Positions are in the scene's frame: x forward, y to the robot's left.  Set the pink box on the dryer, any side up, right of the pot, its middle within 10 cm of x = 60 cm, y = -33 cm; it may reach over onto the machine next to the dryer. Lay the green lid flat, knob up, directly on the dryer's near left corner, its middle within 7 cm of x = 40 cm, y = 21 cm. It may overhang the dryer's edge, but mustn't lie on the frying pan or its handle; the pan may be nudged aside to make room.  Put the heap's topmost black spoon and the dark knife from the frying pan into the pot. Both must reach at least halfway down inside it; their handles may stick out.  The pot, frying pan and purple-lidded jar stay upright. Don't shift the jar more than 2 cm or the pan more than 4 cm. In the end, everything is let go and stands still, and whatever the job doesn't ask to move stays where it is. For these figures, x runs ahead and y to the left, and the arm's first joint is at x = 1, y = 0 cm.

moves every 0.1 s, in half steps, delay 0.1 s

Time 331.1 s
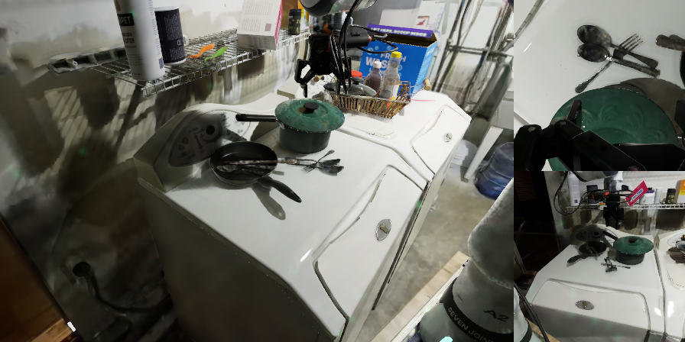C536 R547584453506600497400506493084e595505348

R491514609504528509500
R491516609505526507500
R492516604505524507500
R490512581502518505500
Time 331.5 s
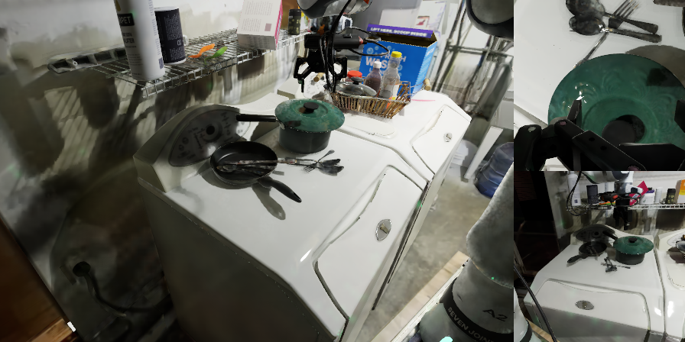C536 R547587467503600499400503505084e592509358

R491512569502514505500
R491512559502510504500
R493512553502508504500
R494512546500506504500
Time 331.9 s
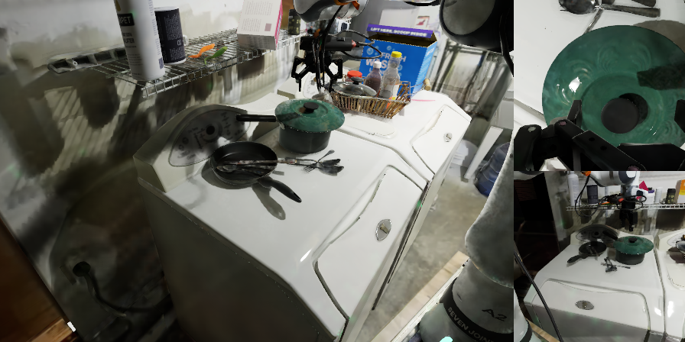C536 R546590476502600500401502511084e589513365

R494510542500504504500
R497508537
R497504532
R498504529
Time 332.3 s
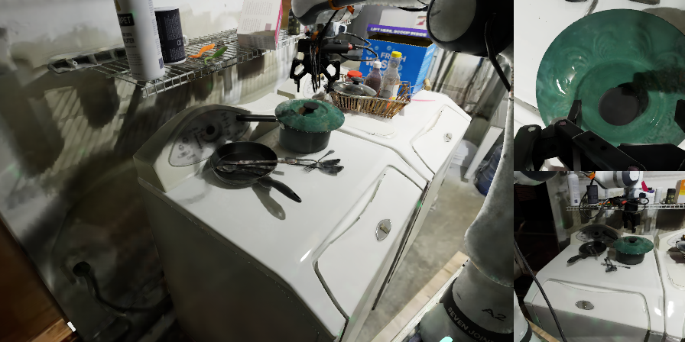C536 R546592481502600500401502512084e588516369

R498504529
R499504527
R498500521
R500498515
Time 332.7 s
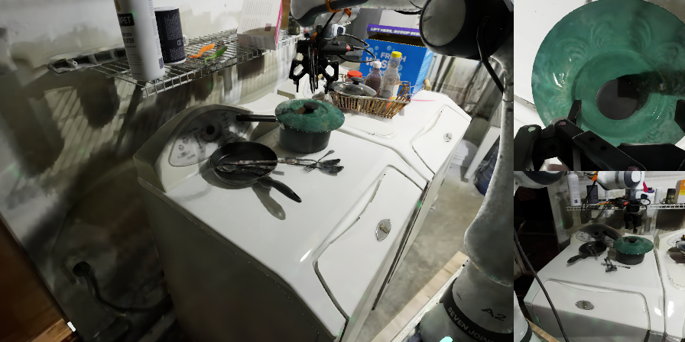C536 R546593483501600500401501513084e587517371

R500496511
R501494508
R501494506
R501494506
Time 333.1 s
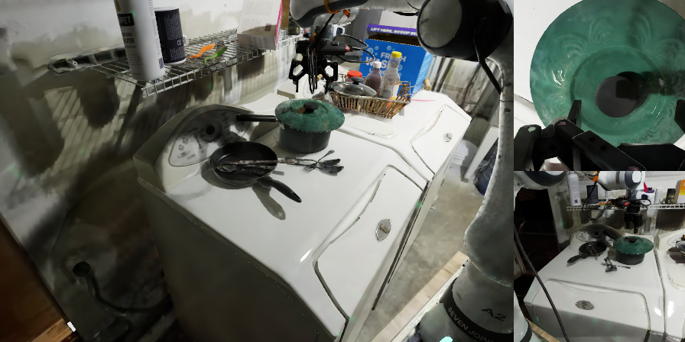C536 R545594484501600501401501513084e587518372

R502496504
hold
hold
hold
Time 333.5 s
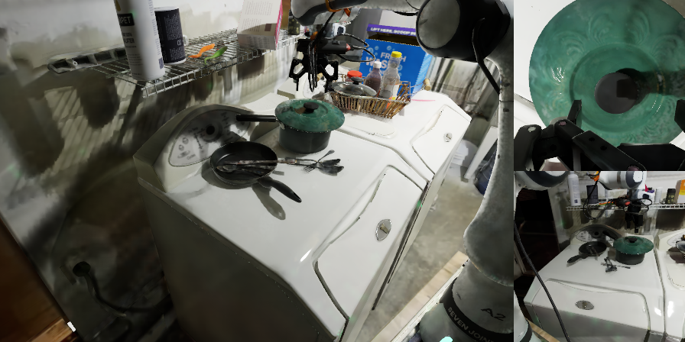C536 R546593485500600500401500513084e587519373

hold
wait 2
R507512506
R515524513
R515538513
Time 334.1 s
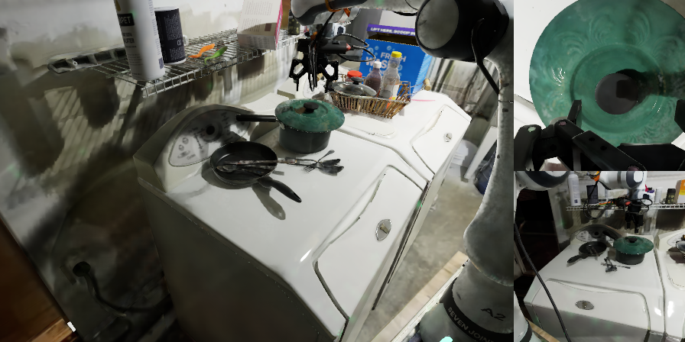C536 R546593485500600499401500513084e587519373

R510546513
R502546510
R499534507
R499528503
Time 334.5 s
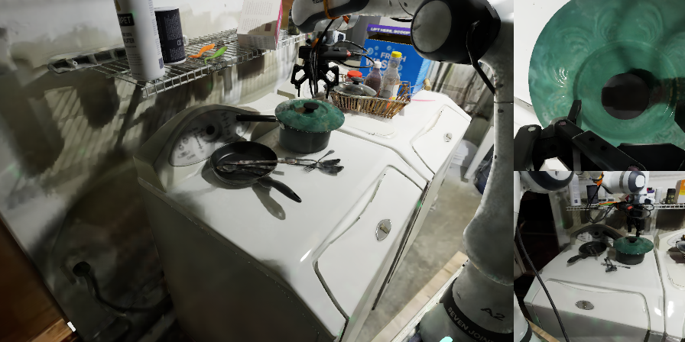C536 R548599486501600498401501513084e587521375

R499524503
R500522500
R500524500
R500520500
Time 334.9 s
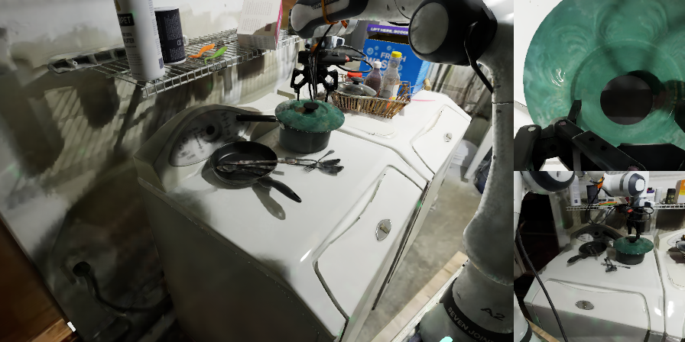C536 R548602487501600498401501513084e586521376

R500520500
R500522500
R500518500
R500514500
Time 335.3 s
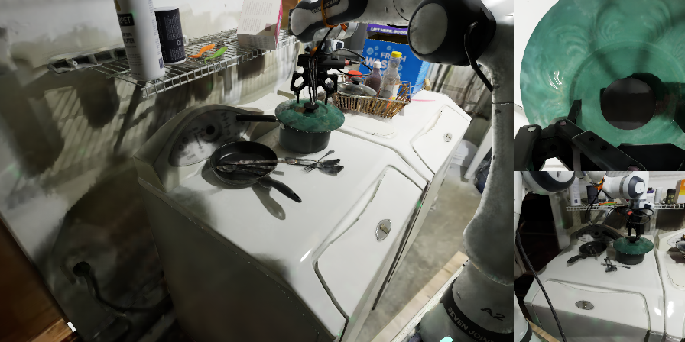C536 R548605487501600498401501513084e586521376

R500508500
R500506500
R499504498
R500500496
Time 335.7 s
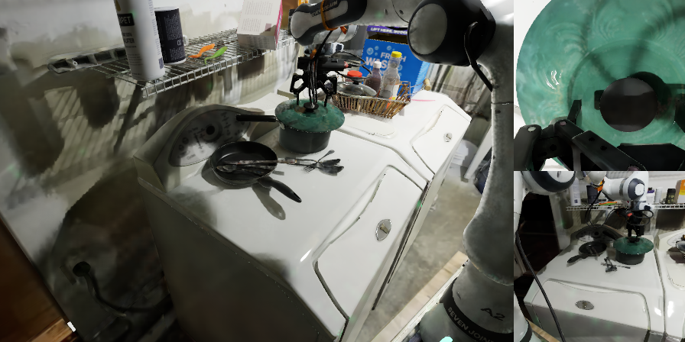C536 R547606487500600499401500513084e586521376

R501496493
R501494493
R499494494
R500496496
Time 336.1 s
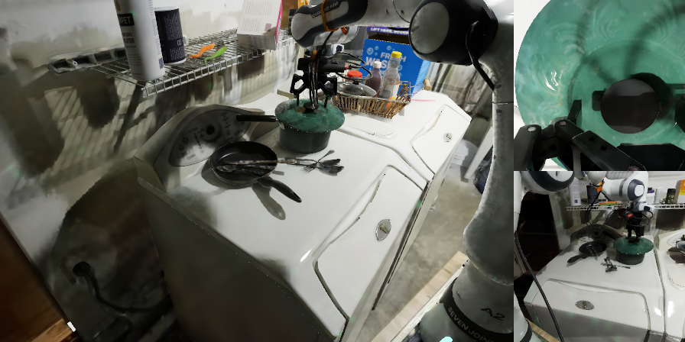C536 R548606487500600500401500513084e586521375

hold
hold
hold
hold
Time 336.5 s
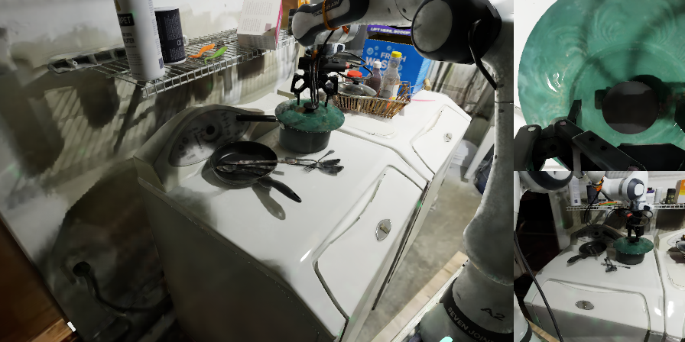C536 R548606487500600500401500513084e587520375

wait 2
R499500503500502500460
R499500503500502500460
R499500503500502500460
R499500503500502500460
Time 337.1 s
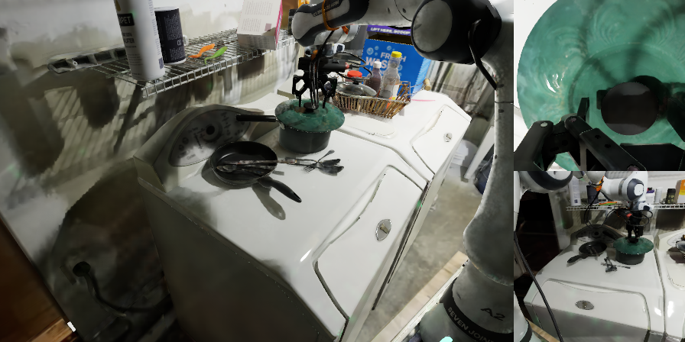C536 R548606486500600500401500513067e587520375

R499500503500502500460
R499500503500502500460
R499500503500502500460
R499500503500502500460
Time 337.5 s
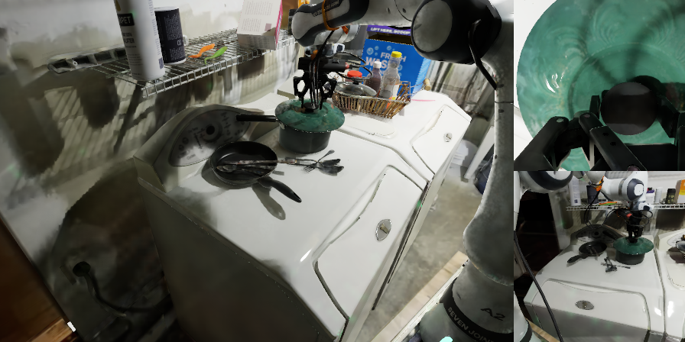C536 R548606486500600500401500513053e587520375

hold
hold
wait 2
R499480503
R499460503
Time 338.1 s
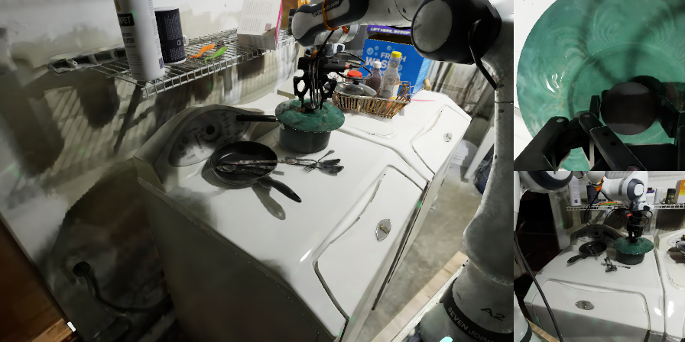C536 R548606486500600500401500513053e587520375

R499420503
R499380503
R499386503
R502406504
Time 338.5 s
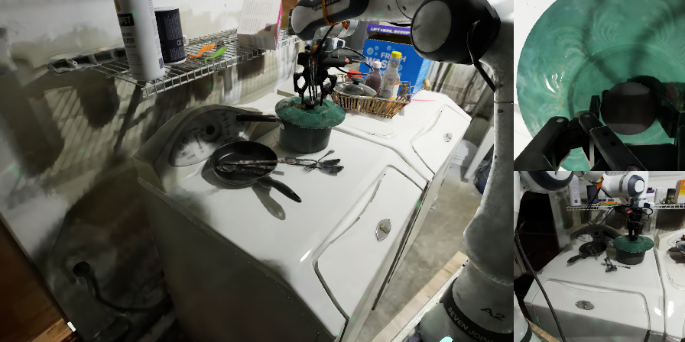C536 R547601487500600499401500514053e587520375

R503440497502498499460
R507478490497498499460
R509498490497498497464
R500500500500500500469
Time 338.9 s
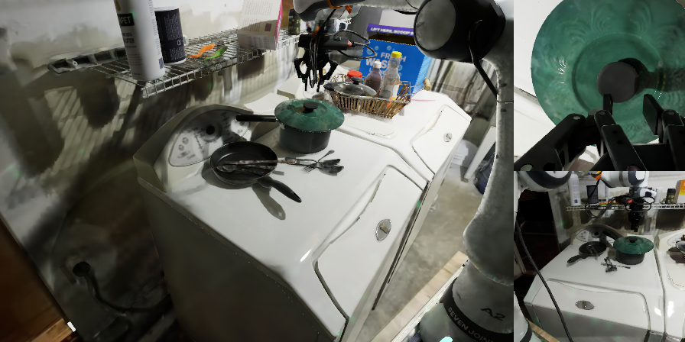C536 R547591488499600502401499514027e587519374

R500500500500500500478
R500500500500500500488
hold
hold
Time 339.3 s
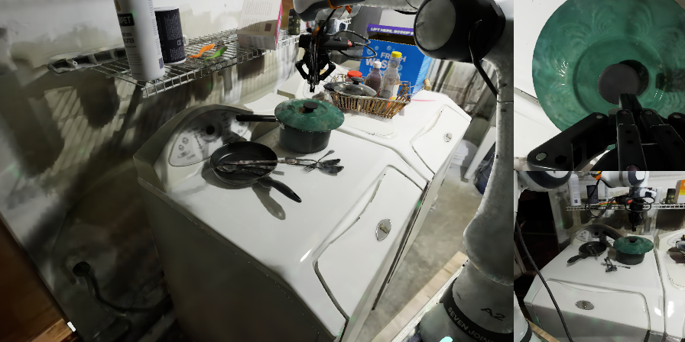C536 R547591488499600501401499514000e587519374

hold
R500510500499500498540
R502520499497498497540
R502528499497498497540
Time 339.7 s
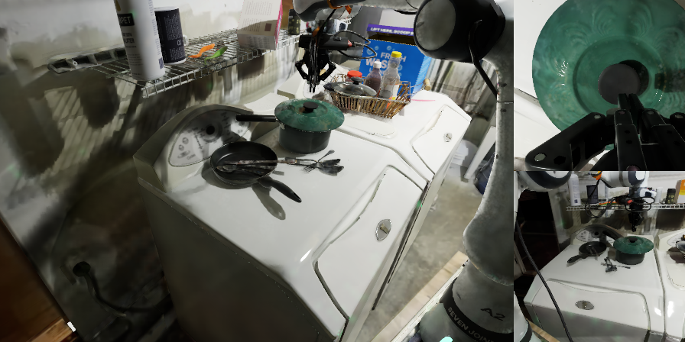C536 R547591488499600501401499514007e587520374

R501534502499498498540
R501538502499498498540
R501540502502498499540
R501542502502498499540
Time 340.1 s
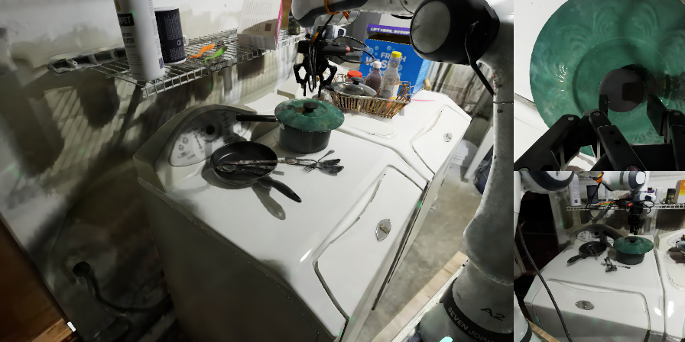C536 R547596487500600499401500514044e586521375

R501542502503498501536
R499532503503498501527
R499528503504498500518
R499524503504498500509
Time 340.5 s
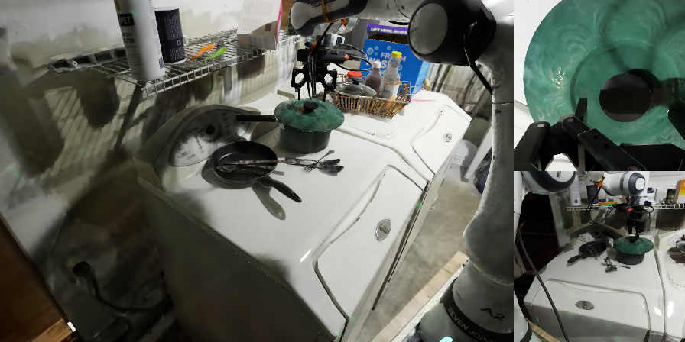C536 R547601487500600498401501514079e586521376

R498524501
R500524500
R500518500
R499518503
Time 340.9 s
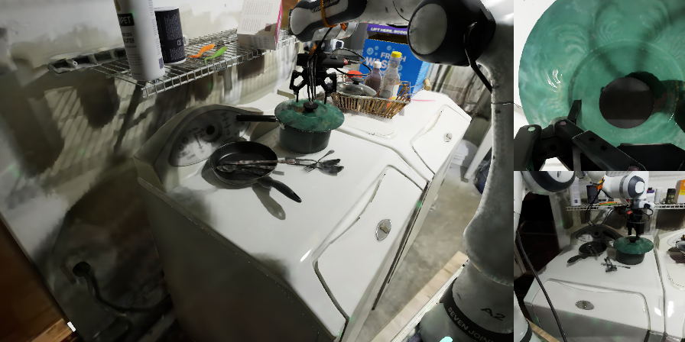C536 R547604487500600499401500514084e586521376

R499518503
R499516503
R499512503
R499508503
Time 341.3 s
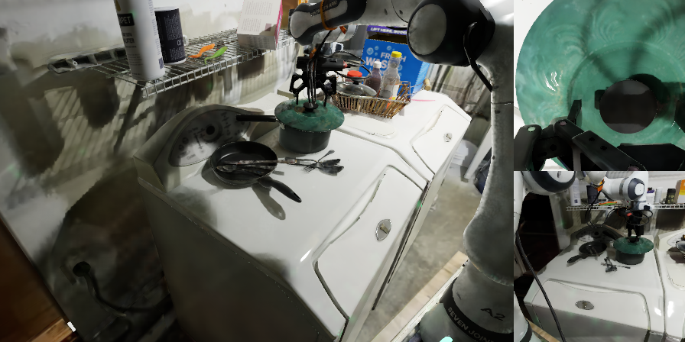C536 R547606487500600499401500514084e586522376

R499504503
R499504503
R499504503
hold
